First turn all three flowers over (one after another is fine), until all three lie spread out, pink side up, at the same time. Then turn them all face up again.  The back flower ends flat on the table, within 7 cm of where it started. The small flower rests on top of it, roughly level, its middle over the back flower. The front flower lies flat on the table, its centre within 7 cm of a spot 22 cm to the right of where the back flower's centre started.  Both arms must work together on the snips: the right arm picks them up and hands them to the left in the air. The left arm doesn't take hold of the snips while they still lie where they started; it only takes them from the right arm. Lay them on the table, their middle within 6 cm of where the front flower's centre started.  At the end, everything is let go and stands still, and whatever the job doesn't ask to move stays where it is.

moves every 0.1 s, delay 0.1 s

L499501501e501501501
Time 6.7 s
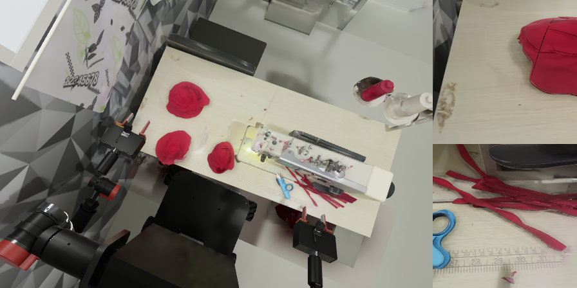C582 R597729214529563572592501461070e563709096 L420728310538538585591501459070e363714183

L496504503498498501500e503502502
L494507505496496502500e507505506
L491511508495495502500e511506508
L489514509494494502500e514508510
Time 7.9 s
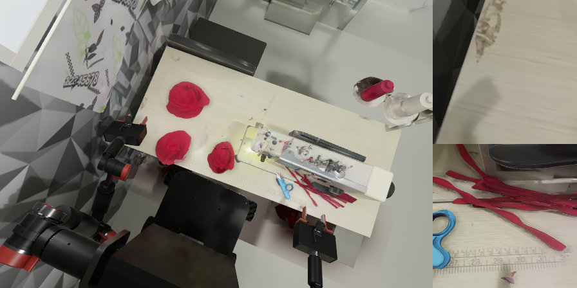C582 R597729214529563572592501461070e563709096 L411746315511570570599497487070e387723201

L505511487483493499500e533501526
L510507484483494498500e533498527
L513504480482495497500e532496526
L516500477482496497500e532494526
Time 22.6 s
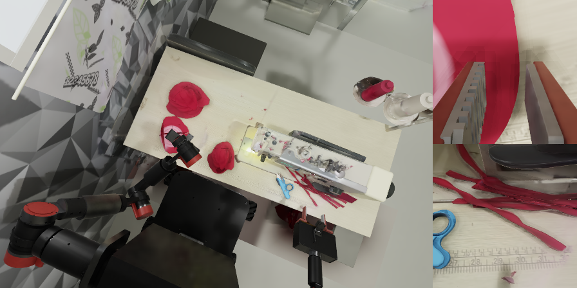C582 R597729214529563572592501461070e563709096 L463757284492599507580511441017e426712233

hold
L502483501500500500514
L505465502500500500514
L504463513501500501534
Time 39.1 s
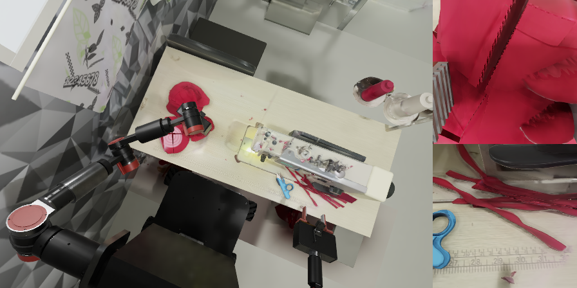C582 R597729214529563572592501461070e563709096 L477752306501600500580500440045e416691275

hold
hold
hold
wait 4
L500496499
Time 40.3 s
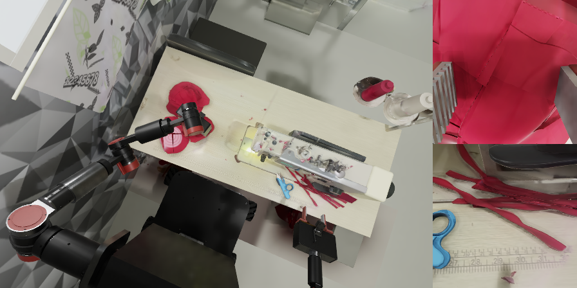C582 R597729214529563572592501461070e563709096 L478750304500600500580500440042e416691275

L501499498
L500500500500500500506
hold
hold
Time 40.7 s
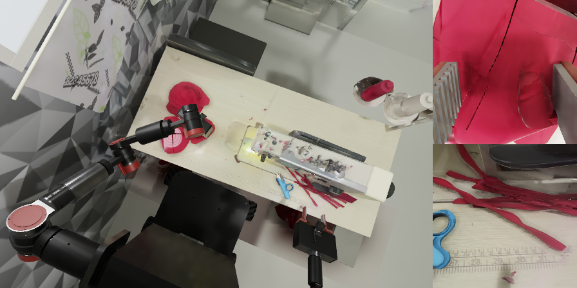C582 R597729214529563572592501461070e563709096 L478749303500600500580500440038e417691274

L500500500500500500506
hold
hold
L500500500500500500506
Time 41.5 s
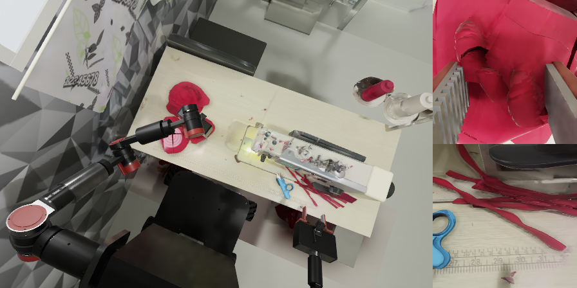C582 R597729214529563572592501461070e563709096 L478749303500600500580500440031e417691274

hold
L500500500500500500506
hold
hold
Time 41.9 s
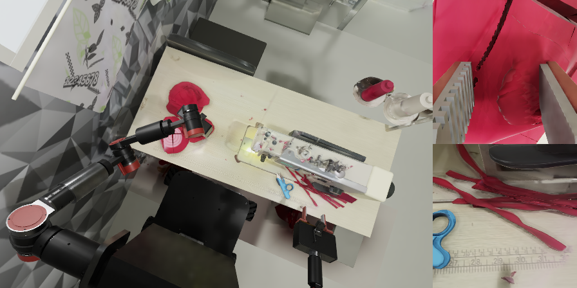C582 R597729214529563572592501461070e563709096 L478749303500600500580500440027e417691274

L500500500500500500506
hold
hold
L500500500500500500506
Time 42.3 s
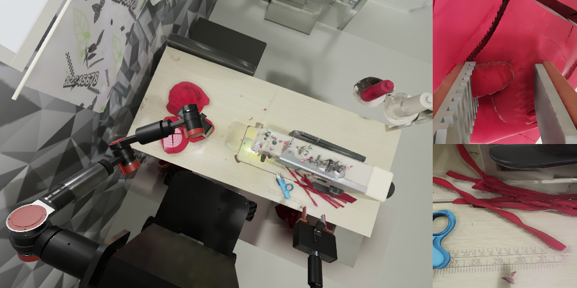C582 R597729214529563572592501461070e563709096 L478749303500600500580500440023e417691274

hold
hold
L500500500500500500506
hold
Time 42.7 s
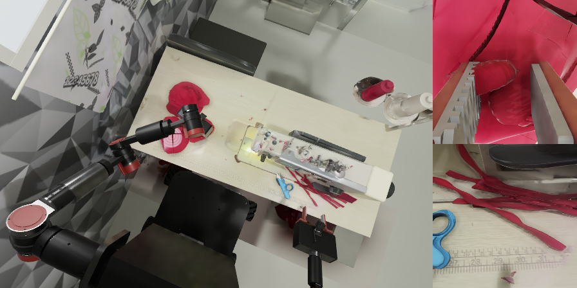C582 R597729214529563572592501461070e563709096 L478749303500600500580500440020e417691274

hold
L500500500500500500506
hold
hold
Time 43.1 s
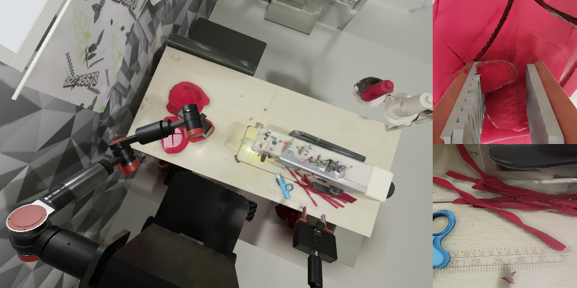C582 R597729214529563572592501461070e563709096 L478749303500600500580500440016e417691274

L500500500500500500506
hold
hold
hold
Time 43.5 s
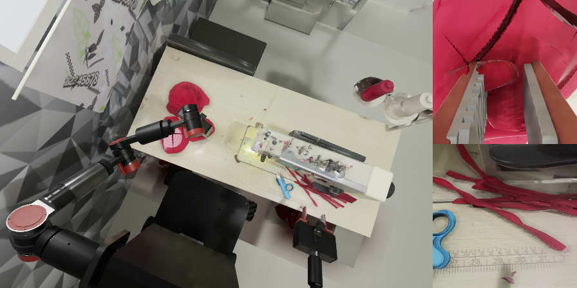C582 R597729214529563572592501461070e563709096 L478749303500600500580500440015e417691274

hold
L499500499502507502514
L498500499505514504510
L498500499505516504511
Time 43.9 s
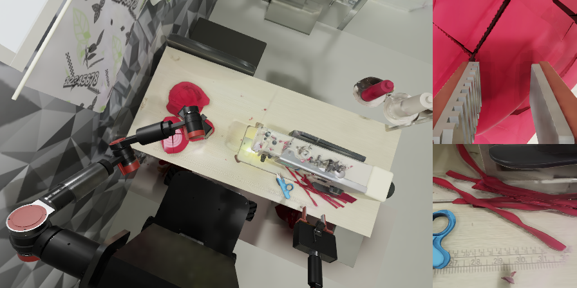C582 R597729214529563572592501461070e563709096 L478749302499600502575502434024e417691274

L498500499505517504506
L497500499505517504512
L497500499505516504509
L498502500504510503508e503508492
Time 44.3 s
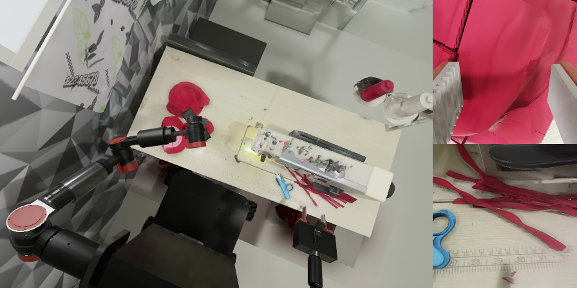C582 R597729214529563572592501461070e563709096 L478749301494599510555512417039e416691275

L499504500502506502500e505511489
L500505499501505501500
L500504499501504501500
L500502500
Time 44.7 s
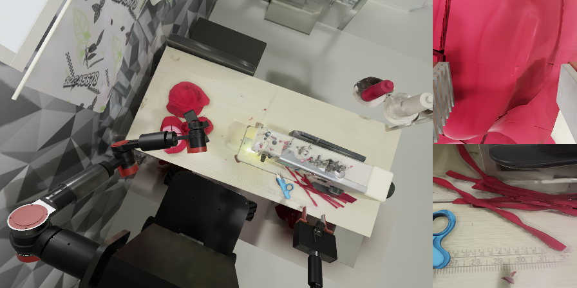C582 R597729214529563572592501461070e563709096 L477751302493599515546516413045e417693272

Le502504496
Le502504496
hold
hold
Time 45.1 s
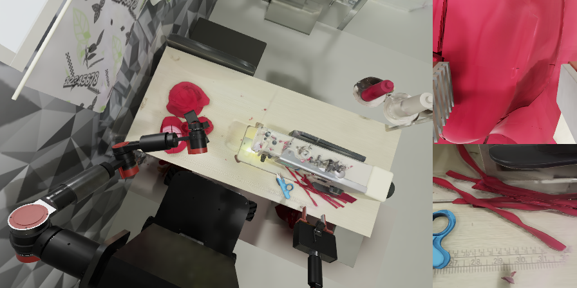C582 R597729214529563572592501461070e563709096 L477751302493599515544517412045e418695271

L499501500
hold
L500501500
L500502500e503506492
L500503499e504508491
L500503498
L500502500
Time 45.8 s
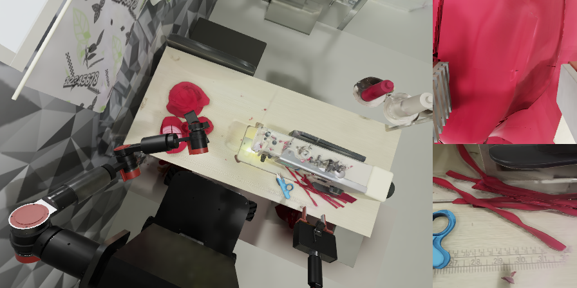C582 R597729214529563572592501461070e563709096 L477752302493599515544517412045e418696269

L500502500
hold
L500502500
Le502504494
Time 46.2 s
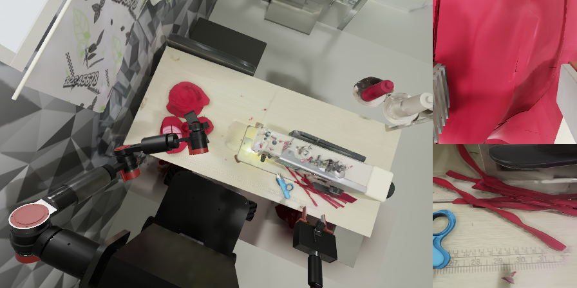C582 R597729214529563572592501461070e563709096 L477753302492599515545517412045e418696269

Le502504494
hold
hold
hold
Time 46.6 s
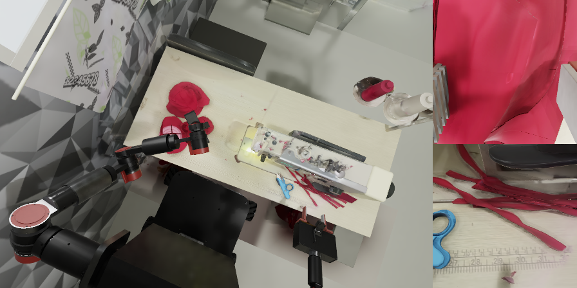C582 R597729214529563572592501461070e563709096 L477753302493599515544517412045e419697268

L499500500501500500495
L499500500501500500495
L500500500500500500493
L500500500500500500493
L500500500500500500493
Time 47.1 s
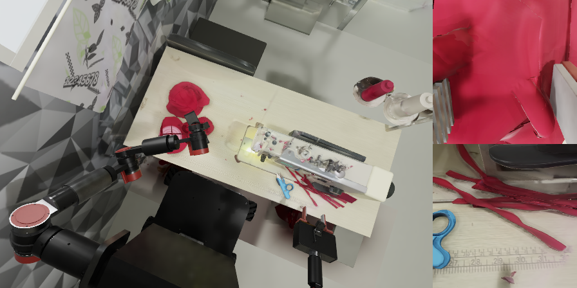C582 R597729214529563572592501461070e563709096 L477753301493598516544517412038e419697267

L500500500500500500493
L500500500500500500493
L500500500500500500493
L500500500500500500493
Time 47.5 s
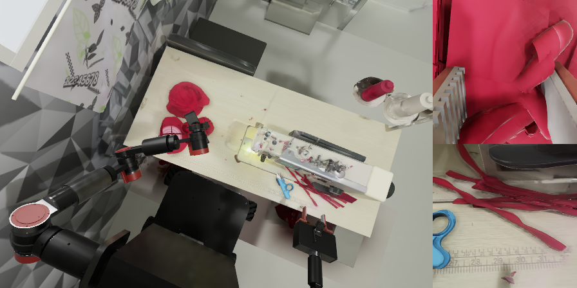C582 R597729214529563572592501461070e563709096 L477753302493598516544517412029e419697267

L500500500500500500493
L500500500500500500493
L500500500500500500493
L500500500500500500493
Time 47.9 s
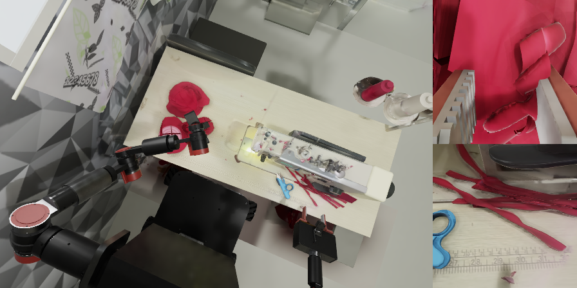C582 R597729214529563572592501461070e563709096 L477753302493598516544518412022e419697267

L500500500500500500493
L500500500500500500493
L500500500500500500495
L500500500500500500506
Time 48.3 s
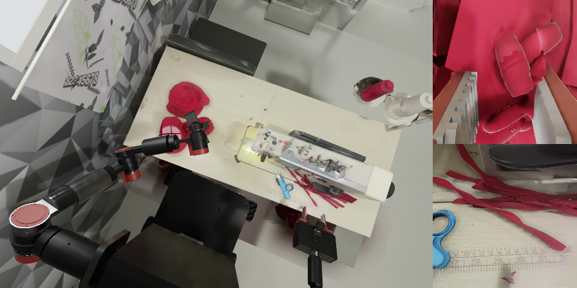C582 R597729214529563572592501461070e563709096 L477753302493598516544518412020e419697267

hold
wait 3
L501496499
L501493498
L502491494
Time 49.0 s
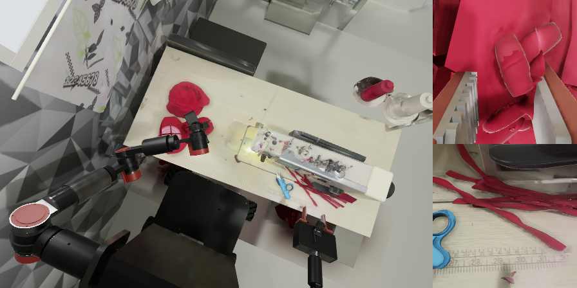C582 R597729214529563572592501461070e563709096 L477752302492598516544518412020e419697267

L504490491
L505491490
L504491489500500500506
L502495494
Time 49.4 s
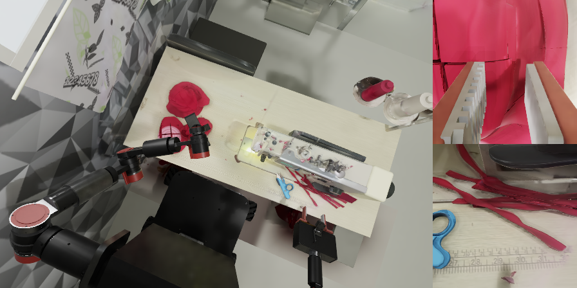C582 R597729214529563572592501461070e563709096 L478748298492598516545518412016e421697267

L501499499500500500506
hold
L500500500500500500506
hold
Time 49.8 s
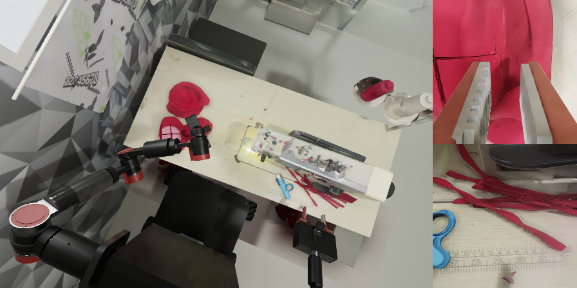C582 R597729214529563572592501461070e563709096 L479747297492598516545518412012e421697266

L500500500500500500506
hold
L500500500500500500506
hold
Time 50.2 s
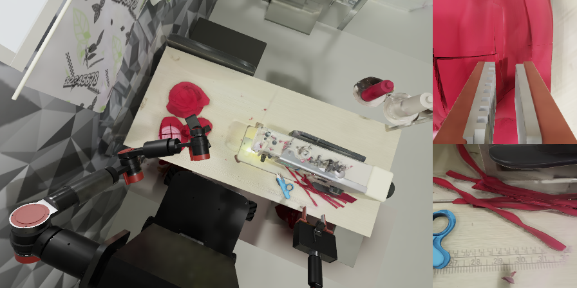C582 R597729214529563572592501461070e563709096 L479747297492598516545518412008e421697266

L500500500500500500506
hold
L500500500500500500506
hold
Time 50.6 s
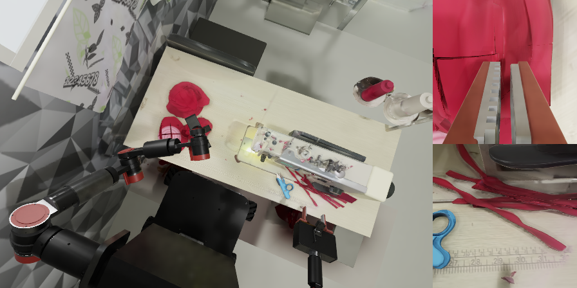C582 R597729214529563572592501461070e563709096 L479747297492598516545518412004e421697266

L500500500500500500506
hold
L500500500500500500506
hold
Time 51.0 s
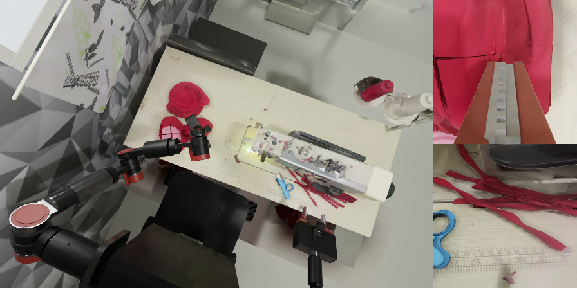C582 R597729214529563572592501461070e563709096 L479747297492598516545518412000e422697266

L505499502503493499514
L509498504506487498509
L511497504506486497510
L511497504506485497506
L511498504507485497512
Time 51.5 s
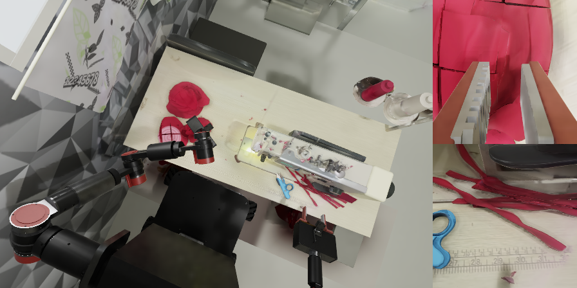C582 R597729214529563572592501461070e563709096 L482746298492597522561522424015e425697264

L511498504507485497509
L511497504506486498512
L511497504506486498508e516498487
L510498504506487497511e514499487
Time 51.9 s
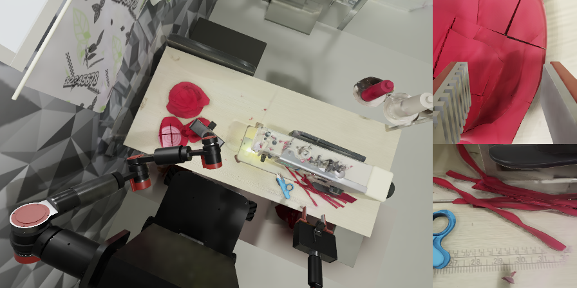C582 R597729214529563572592501461070e563709096 L487745300490595529578526443032e431696260

L508498502505489498508
L506498502504491499500
L504499502502495499500
L503499501502496499509
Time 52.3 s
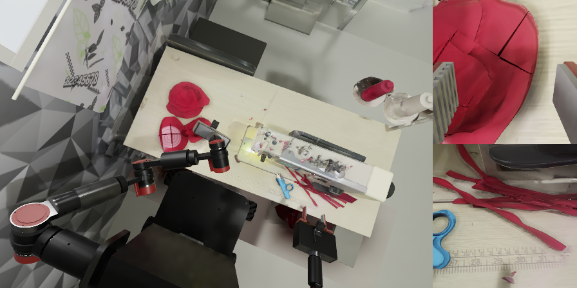C582 R597729214529563572592501461070e563709096 L490745301487593534586528457041e435694256

L504499502503495499509
L505499502502495499500
L504499502502494499500
L504498501503494499500
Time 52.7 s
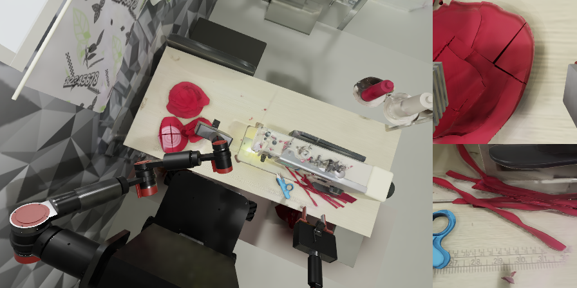C582 R597729214529563572592501461070e563709096 L492744302486592536590528465050e437693255

L503499501502497499500
hold
hold
hold
